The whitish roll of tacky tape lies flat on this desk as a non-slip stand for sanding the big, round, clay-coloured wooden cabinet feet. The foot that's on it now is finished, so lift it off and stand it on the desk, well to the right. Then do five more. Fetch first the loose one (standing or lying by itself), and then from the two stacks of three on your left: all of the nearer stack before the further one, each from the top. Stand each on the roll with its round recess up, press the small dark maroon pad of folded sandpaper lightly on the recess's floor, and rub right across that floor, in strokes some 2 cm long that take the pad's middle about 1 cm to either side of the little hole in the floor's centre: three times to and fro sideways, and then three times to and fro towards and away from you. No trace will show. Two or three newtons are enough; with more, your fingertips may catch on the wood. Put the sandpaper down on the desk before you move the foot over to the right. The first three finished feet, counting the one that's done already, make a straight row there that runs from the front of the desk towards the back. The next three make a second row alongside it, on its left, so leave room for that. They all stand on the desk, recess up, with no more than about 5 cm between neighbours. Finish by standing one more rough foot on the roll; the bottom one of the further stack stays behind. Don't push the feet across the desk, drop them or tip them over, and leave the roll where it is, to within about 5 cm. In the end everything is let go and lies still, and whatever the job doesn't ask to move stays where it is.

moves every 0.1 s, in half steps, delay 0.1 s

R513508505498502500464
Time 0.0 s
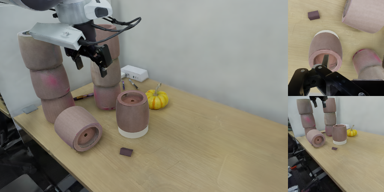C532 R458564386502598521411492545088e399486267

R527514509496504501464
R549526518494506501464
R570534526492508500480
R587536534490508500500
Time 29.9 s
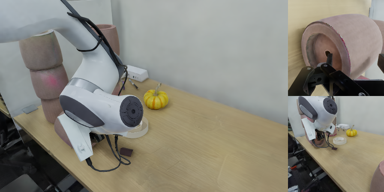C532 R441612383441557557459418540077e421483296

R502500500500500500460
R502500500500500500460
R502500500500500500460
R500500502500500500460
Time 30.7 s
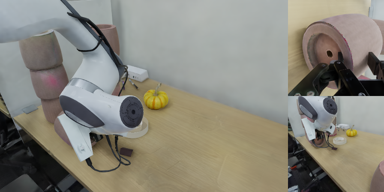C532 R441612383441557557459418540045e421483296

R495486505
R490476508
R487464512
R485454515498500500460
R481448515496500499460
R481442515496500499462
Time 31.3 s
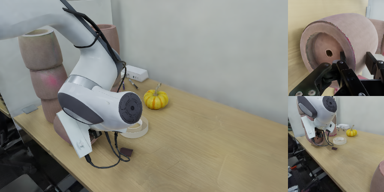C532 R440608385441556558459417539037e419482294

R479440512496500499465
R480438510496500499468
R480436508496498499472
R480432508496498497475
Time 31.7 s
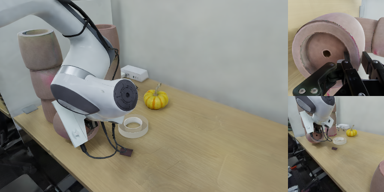C532 R437602388441556558460417539024e415482289

R480430510498498498477
R482442509498498500479
R484452507500500500481
R487460506500500502481
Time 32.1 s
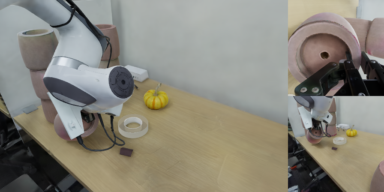C532 R436597389441558557459418540020e411482284

R489466506500498502481
R490466508
R492466509
R494466511
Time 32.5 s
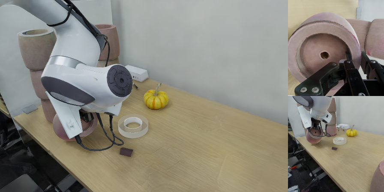C532 R435596388441558556459419541020e410482283

R496470509
R498478508
R499488504
hold
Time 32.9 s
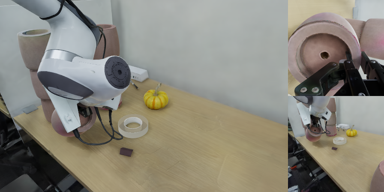C532 R434592389441558556458418540020e409483280

R502506500
R502506498
R504508499
R504508499
R515494507493502495490
R526482515486502487490
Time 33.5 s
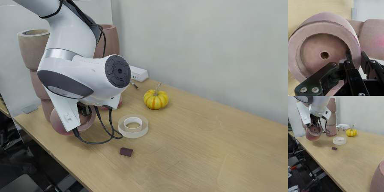C532 R434591389441557556459418540020e409483280

R548476534478502477490
R567474554474504468490
R579480567471504464490
R586490572471504464490
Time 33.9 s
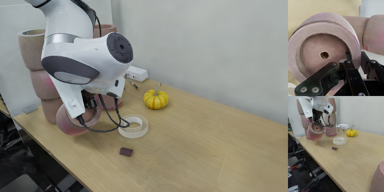C532 R440588392446569549451427548020e408483281

R589504575469504463490
R595514578468504465490
R596520582468502465490
R595520586468502465490
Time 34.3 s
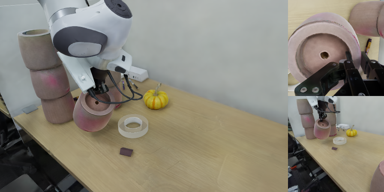C532 R451586399460584537441446560020e410482287

R594518590468500465490
R594514592471500464490
R590516593473500464490
R588518593472498466490
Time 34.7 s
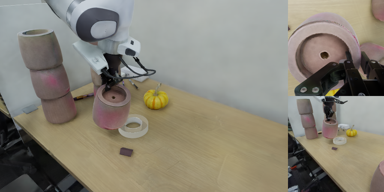C532 R464587407477595520435469569020e417483300

R578526589474498468490
R569534583473496472490
R544530568483496482490
R524542556487494485490
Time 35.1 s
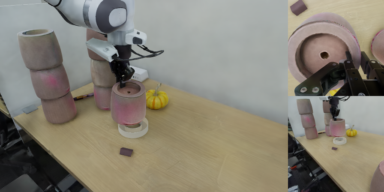C532 R476589414492599507433489574020e424485310

R507550544490492488490
R497544534492492490490
R489542533497492493490
R488538530501492496490
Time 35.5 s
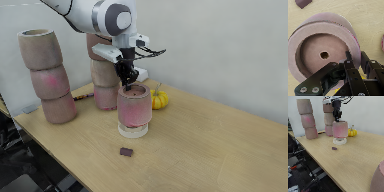C532 R481595417498600499434499575020e429489318

R488536530503490496490
R490530531503490496490
R490530531505490495490
R490530531505490495490
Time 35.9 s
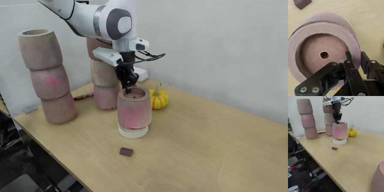C532 R481599417497600498434500575020e430489320

R488530530505490495490
R487528526505490495490
R487530526505490495490
R485530526505492495490
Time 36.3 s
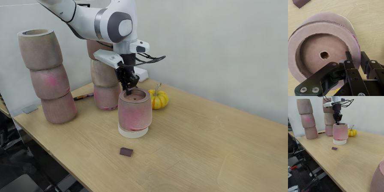C532 R481600418498600498434500575020e431490320

R485526524505492495490
R484522521503490496490
R484518521503490496490
R484516521505490495490
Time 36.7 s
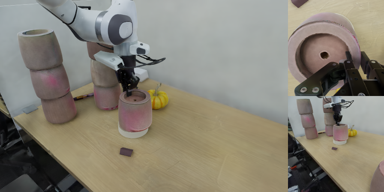C532 R481602418498600498434500575020e431490321

R484516521505490495490
R484514521505490495490
R484514519503492496490
R487512512502494498490
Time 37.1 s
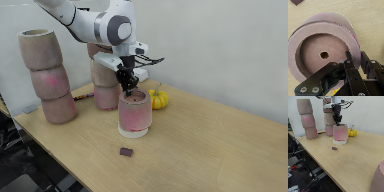C532 R480603420499600499433500574020e431491322

R495508507
R497508505
R497506504
R498504502
R498504498
R501502496
R501502496502498502540
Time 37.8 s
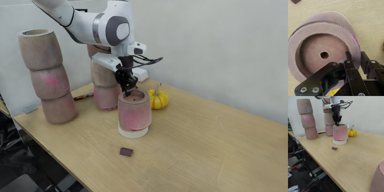C532 R480603420500600499431501573020e431491322

R501502496502498502540
R501502496502498502540
R499502494502498502539
R498504487499500504526
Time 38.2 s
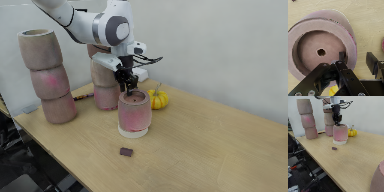C532 R480603421501600500431500573042e431491322

R499504485497500504514
R499504485
R499504485
R496502489
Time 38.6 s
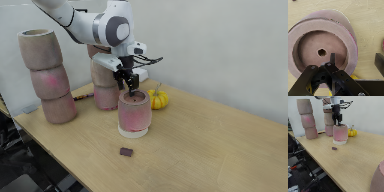C532 R480603421501600500431500572068e431491322

R495500493
R493498496
R494496499
R494496499
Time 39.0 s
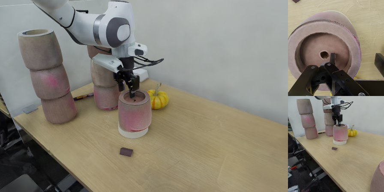C532 R480604420500600499431501572068e431491322

R496496501
hold
hold
hold
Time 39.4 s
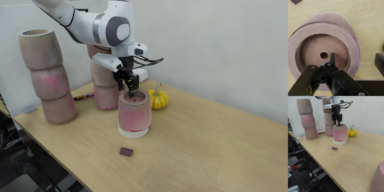C532 R480603420499600499431500573068e431490321

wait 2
R500484500
R500464500
R502440492500506500500
R503422486502512500500
R506430460502520500500
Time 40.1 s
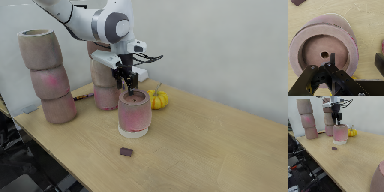C532 R479599419499600499432500573068e430489319

R509446436500530500500
R511472414500536500500
R509492402498540500500
R506504397500540500500
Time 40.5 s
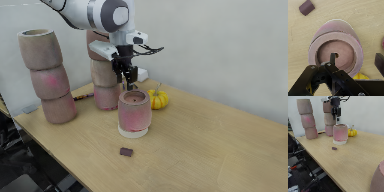C532 R480591411498600499440499580068e426486312

R506508397500540500500
R506510399500540500500
R507508404502542498500
R508514408503542496500
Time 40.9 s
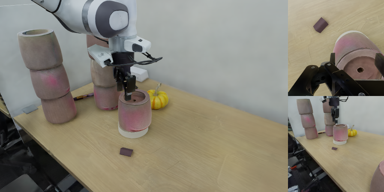C532 R480592396495600497454500589068e421484304

R508518410505542497500
R509530416505540497500
R510540420505540497500
R509556433503540496500
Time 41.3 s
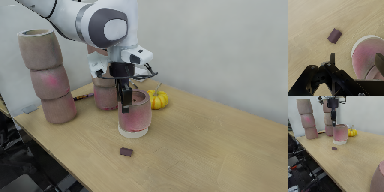C532 R480595384494600498468500595068e417482298

R509568445503542496500
R509578465503542496500
R508586479503540496500
R512592492503540496500
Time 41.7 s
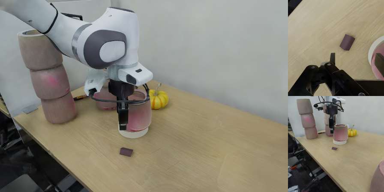C532 R480605373493600499487500599068e416482295

R514598503502540498500
R516604509500540500500
R518608514500540500500
R519582516500530500500
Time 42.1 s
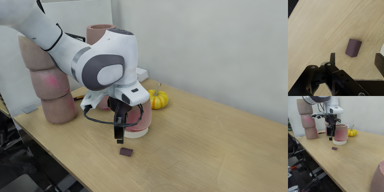C532 R479617371493600500504500600068e419483299

R517576516500528500500
R517566516500526498500
R517562516500526498500
R518548514500520498500
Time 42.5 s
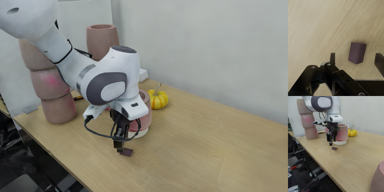C532 R479628371492600501516501599068e425484306

R516546513500516498500
R516540513502514498500
R516538513503514496500
R516536513501512496500
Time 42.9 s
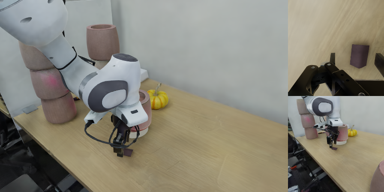C532 R479632371491600501521501598068e428486309

R514536513501512496500
R514536511501510496500
R514534513501508496500
R512532513500506498500
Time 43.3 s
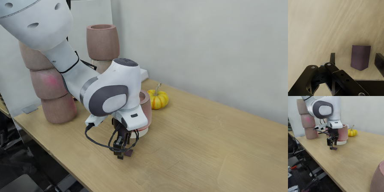C532 R480636371492600501524501597068e431487311

R512526513500506498500
R512520513501506496500
R513516515503506496500
R513514515503506496500
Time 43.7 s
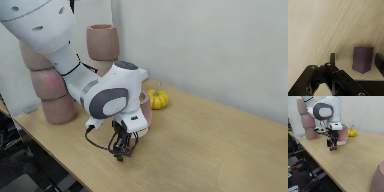C532 R480638371491600501524501597068e432487312

R513514515501506496500
R513514515
R510514512
R508512510
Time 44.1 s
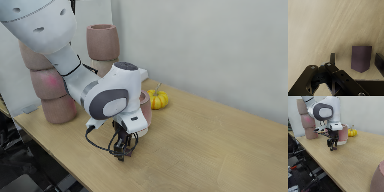C532 R480638371492600502526500596068e432488313

R506506509
R505502507
R501498504
hold
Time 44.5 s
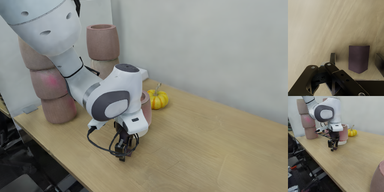C532 R481640373493600502528500596068e434489315

R501496496
R501496494
R501496494
R501496494
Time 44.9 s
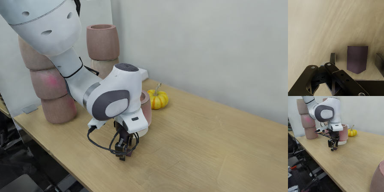C532 R481640373493600502527500596068e434489315

R499496494
R499496494
R499496496
R499496496
R499496496
R499496496
R496496497
R496496497
R496496497
R496496497500500500484
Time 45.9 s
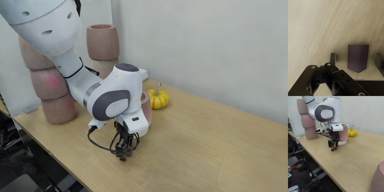C532 R482640373493600502527500596068e434489315

R496500497500500502484
R496504497500500500476
R496508497500500500490
R498508500502500500488
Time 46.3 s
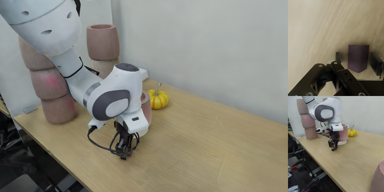C532 R482640373493600501527500596049e434489315

R498508500502500500495
R498508500500500500492
R496508497500500500495
R496508499500500500490
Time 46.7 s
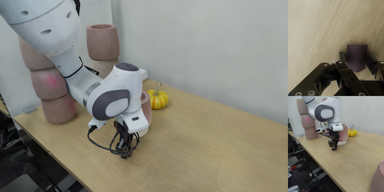C532 R482639373493600502527500596038e434489315

R496510497500500502493
R496510497500500502464
R496512497500500502468
R496512497500500502469
